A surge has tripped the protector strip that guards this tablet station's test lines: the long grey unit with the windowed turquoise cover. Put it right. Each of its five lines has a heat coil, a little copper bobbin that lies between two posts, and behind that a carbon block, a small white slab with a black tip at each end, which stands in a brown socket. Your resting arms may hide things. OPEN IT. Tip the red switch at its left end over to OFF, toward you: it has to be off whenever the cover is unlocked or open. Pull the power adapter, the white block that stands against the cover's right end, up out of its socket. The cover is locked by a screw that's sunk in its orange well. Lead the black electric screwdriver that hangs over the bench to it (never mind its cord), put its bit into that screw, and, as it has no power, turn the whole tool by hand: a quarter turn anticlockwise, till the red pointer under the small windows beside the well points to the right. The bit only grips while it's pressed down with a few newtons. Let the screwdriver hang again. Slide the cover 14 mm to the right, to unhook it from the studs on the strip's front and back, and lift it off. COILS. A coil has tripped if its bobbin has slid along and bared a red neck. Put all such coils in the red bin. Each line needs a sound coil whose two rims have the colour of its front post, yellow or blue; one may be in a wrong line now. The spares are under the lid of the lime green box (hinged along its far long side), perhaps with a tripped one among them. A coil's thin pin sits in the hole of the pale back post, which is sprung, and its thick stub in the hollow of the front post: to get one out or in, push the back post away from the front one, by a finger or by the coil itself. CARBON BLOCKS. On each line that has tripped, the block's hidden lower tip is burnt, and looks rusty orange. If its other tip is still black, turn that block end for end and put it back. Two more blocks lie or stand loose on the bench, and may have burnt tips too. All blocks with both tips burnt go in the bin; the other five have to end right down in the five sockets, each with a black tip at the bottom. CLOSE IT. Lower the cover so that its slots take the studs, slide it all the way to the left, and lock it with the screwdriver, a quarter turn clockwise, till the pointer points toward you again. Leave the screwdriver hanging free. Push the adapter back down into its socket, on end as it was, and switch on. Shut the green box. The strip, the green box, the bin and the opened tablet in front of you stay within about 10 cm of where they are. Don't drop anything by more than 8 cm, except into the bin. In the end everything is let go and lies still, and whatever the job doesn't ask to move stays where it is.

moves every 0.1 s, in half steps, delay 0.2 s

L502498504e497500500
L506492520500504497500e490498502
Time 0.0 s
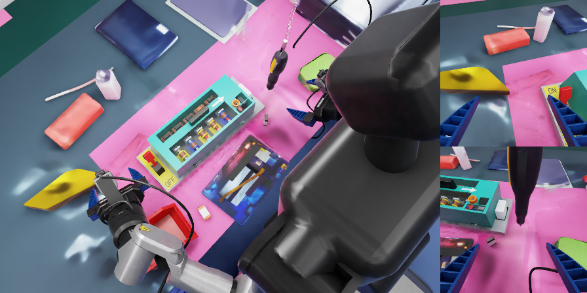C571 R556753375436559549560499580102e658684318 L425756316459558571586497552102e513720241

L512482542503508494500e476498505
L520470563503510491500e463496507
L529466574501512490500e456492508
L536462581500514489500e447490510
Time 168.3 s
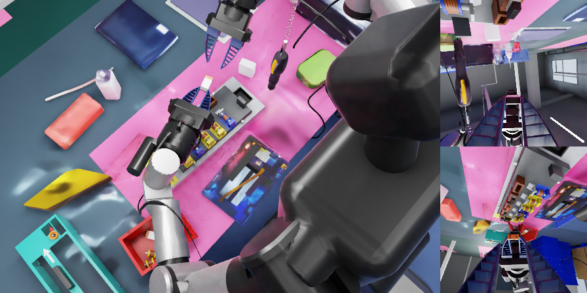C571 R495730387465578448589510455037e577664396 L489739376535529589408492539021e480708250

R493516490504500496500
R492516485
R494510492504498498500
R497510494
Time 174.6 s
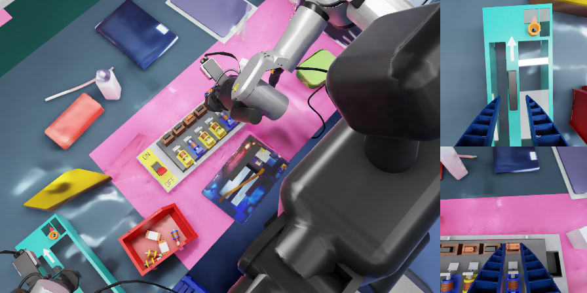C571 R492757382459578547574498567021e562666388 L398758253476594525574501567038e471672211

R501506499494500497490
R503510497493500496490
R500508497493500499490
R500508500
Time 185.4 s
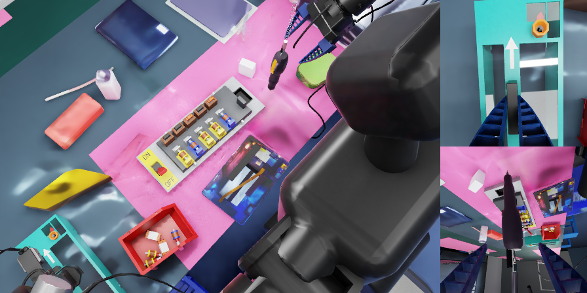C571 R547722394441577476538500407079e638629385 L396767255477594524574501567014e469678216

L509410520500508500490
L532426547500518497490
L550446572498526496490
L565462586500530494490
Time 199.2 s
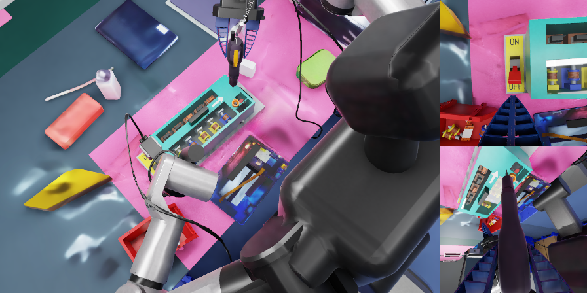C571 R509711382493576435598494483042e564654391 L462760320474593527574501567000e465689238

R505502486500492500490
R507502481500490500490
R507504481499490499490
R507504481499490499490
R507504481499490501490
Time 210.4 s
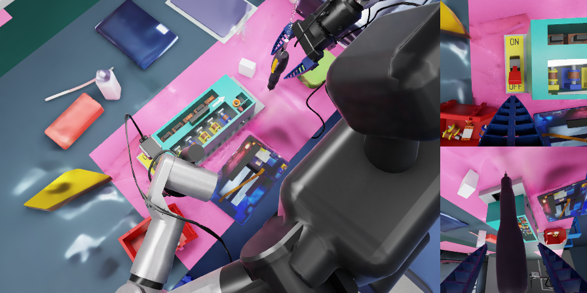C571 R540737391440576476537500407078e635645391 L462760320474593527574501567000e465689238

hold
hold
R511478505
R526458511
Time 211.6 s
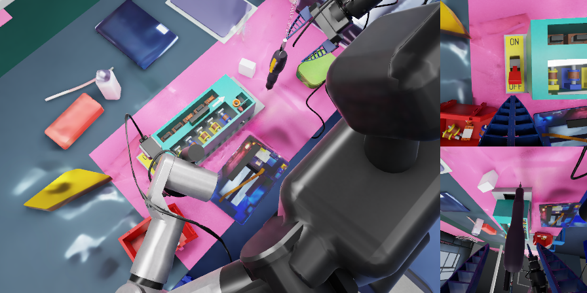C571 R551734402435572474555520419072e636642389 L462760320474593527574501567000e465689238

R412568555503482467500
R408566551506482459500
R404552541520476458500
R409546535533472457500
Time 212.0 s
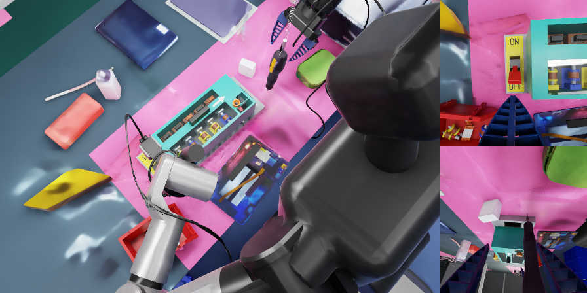C571 R545752412452582468567510427072e621662396 L462760320474593527574501567000e465689238

R428530518537468458500
R444520507540468458500
R463510501543472458500
R473504494543476458500
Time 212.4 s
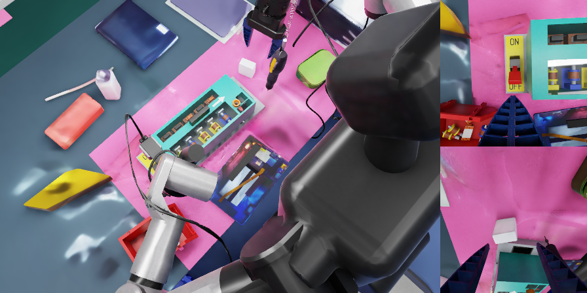C571 R529763420491598483583498444072e584667397 L462760320474593527574501567000e465689238

R486500492525484474500
R488500492507494493500
hold
hold
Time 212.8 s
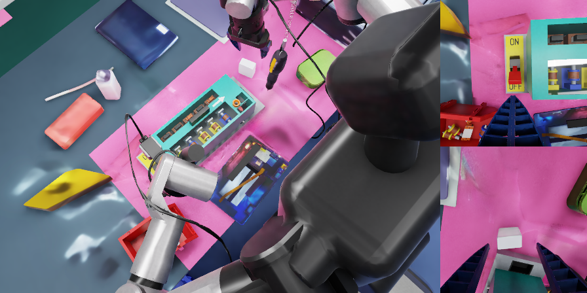C571 R524764419514599506589490455072e569665392 L462760320474593527574501567000e465689238

hold
R496518493500498500500
R491534486
R491540480499494499500
R494526489
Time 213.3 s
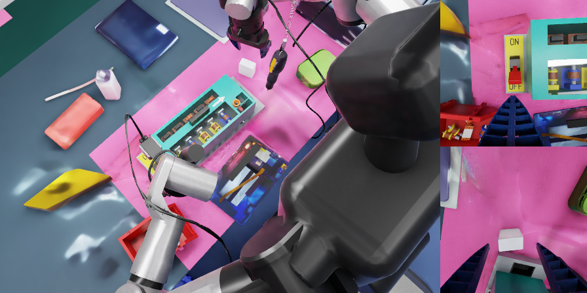C571 R524766419514599507588490454072e568666391 L462760320474593527574501567000e465689238

R498522496
R499522499
R500522497
R500516497
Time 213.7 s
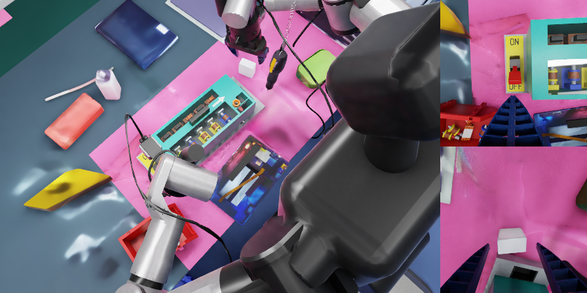C571 R523771417515599507589490456072e565670388 L462760320474593527574501567000e465689238

R500514497
R500512497
R498512496
R497512497
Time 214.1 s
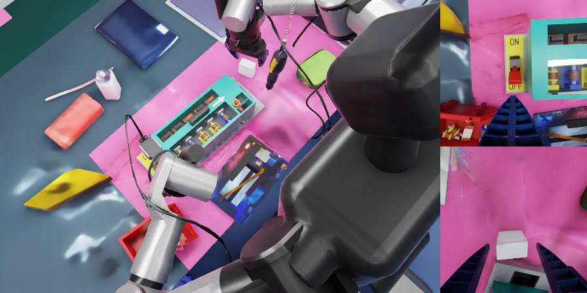C571 R523775417515599507589489456072e564672386 L462760320474593527574501567000e465689238

R497512497
R499508499500500500460
R500504497500500500460
R498502496500498500460
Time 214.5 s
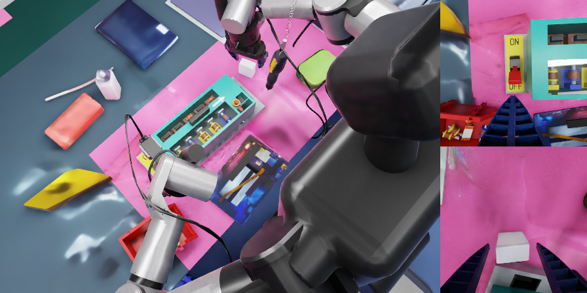C571 R523776417515599507589489456065e563674385 L462760320474593527574501567000e465689238

R498502496499498501460
R499502499499500501460
R499502499500500500460
hold
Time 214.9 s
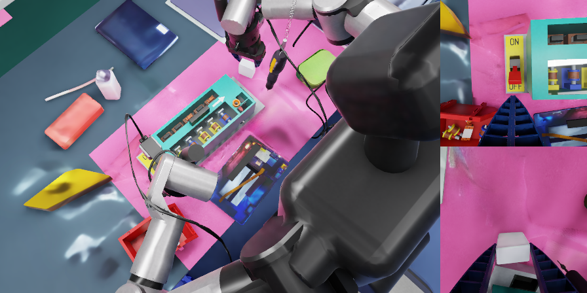C571 R523777417515599507589490457050e563674385 L462760320474593527574501567000e465689238

hold
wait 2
R500476497
R500452497
R493442487500510500490
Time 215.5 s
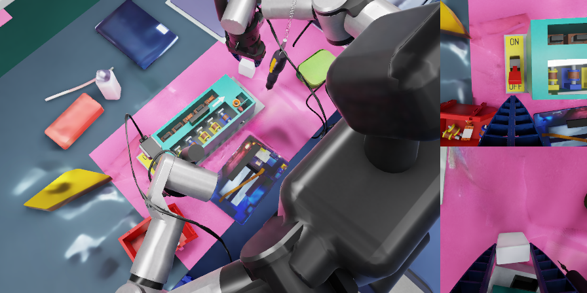C571 R523776417515599507589489456050e563673385 L462760320474593527574501567000e465689238

R486450471501520501490
R483472451500528503490
R490488444500532500490
R497498436500532500490
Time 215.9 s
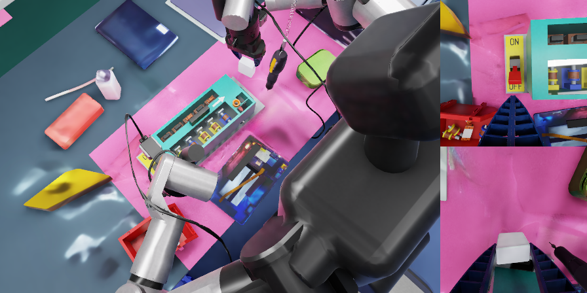C571 R522767412516599505584490446050e567668390 L462760320474593527574501567000e465689238

R501498435500530500490
R497504439500520500490
R490510444500510500490
R492506465
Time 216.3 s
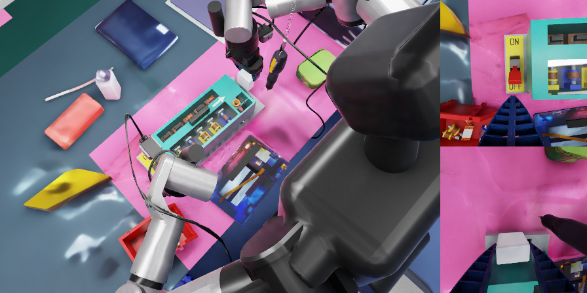C571 R521767399516599502569490428050e568666391 L462760320474593527574501567000e465689238

R497502486
hold
hold
R499504499
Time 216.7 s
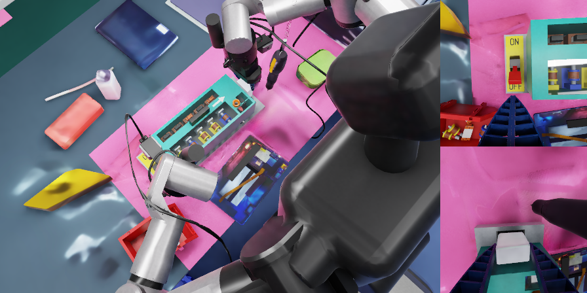C571 R519768394516599501567490426050e568667391 L462760320474593527574501567000e465689238

R498506496
R498508493
R497506494
R497508497
R499510499
R501510499
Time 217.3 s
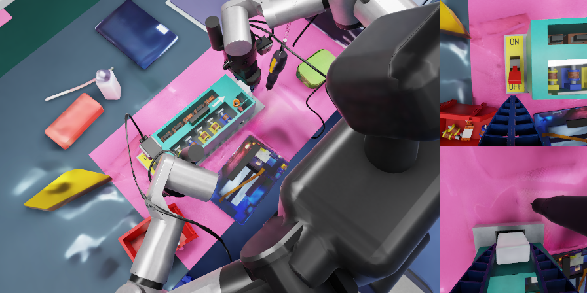C571 R519769393516599501567490426050e567668390 L462760320474593527574501567000e465689238

R500508500
R499508499
R499510499
R500512500
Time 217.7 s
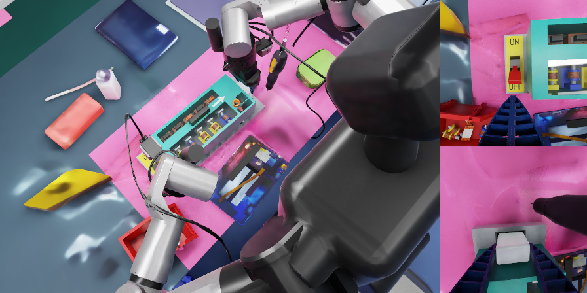C571 R519771393516599501566490426050e567669390 L462760320474593527574501567000e465689238

R500510500
R500508500
R500510500
R500510500
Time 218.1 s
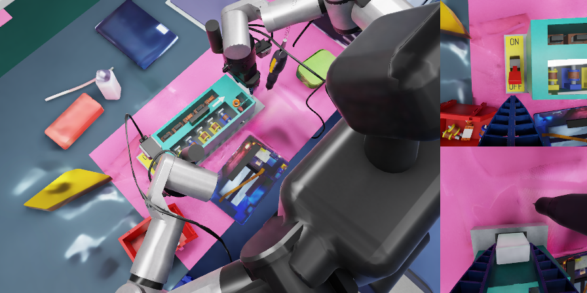C571 R519773393516599501566490426050e566670389 L462760320474593527574501567000e465689238

R500508500
R500508500
R500510500
R500512500
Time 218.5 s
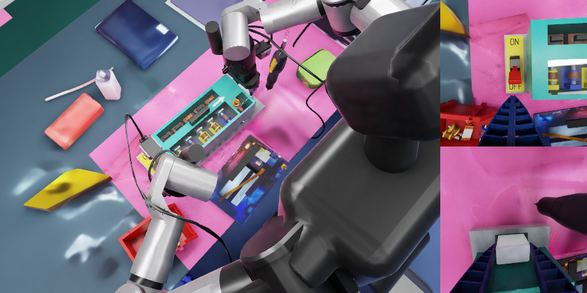C571 R519775393516599501566490426050e566671388 L462760320474593527574501567000e465689238

R500508500
R500506500
R500500500
hold
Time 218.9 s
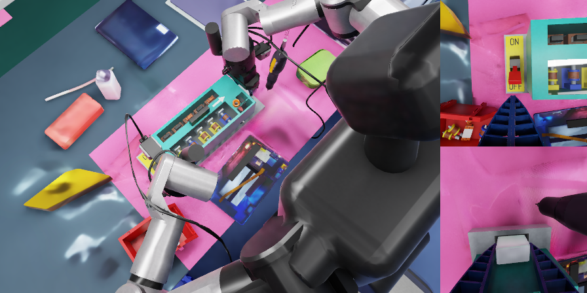C571 R519776393517599501566490426050e565672388 L462760320474593527574501567000e465689238

hold
hold
hold
R500500500500500500521
R500500500500500500521
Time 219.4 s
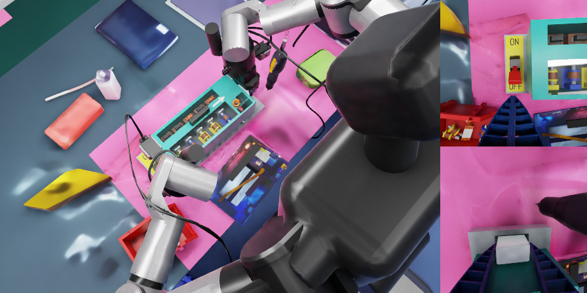C571 R519776393516599501567490426050e565672388 L462760320474593527574501567000e465689238

R500500500500500500517
hold
hold
hold
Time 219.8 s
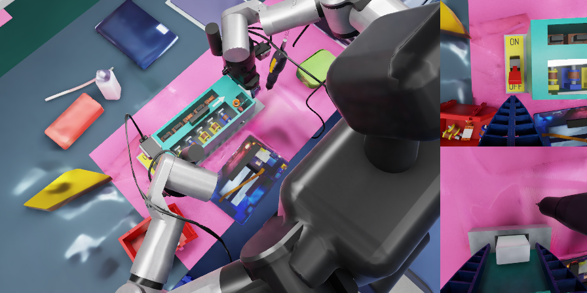C571 R519776393516599501567490426069e565672388 L462760320474593527574501567000e465689238

hold
R501476501
R502452504
R490426510
R483414512
R474404516501502501520 L499530501
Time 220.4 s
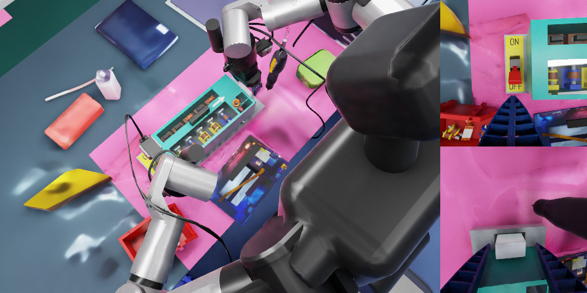C571 R520770393517599501567489426069e567668390 L462760320474593527574501567000e465690238

R468402519501502501520 L499558504
R468418516500500503512 L496566504
R475434515 L489556512
R489464509 L481522520
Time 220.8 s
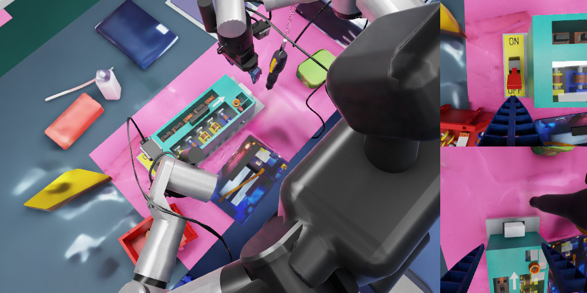C571 R515752395517599501566489426088e566660392 L461766321474593527574501567000e467692239

R493486504 L477492528
L468478536
L466480536
L464488538
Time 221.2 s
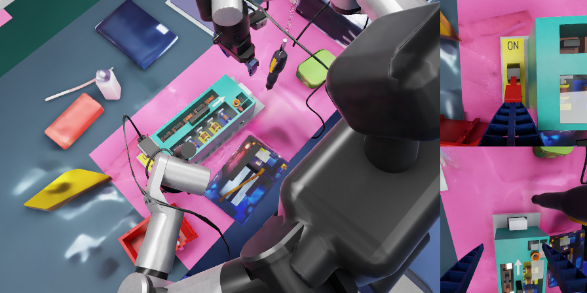C571 R513746397516599501566490426089e565657392 L458771324475593526574501567000e467694242

L464494538
L466502539
L467508538
L481506523e493492519
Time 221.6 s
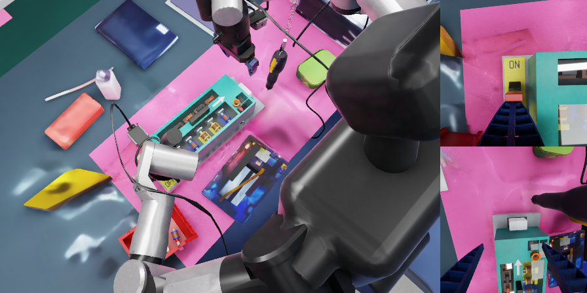C571 R513746397516599501566490426089e565657392 L452769331475593526574501567000e466693249

L492500509e493490504
hold
hold
hold
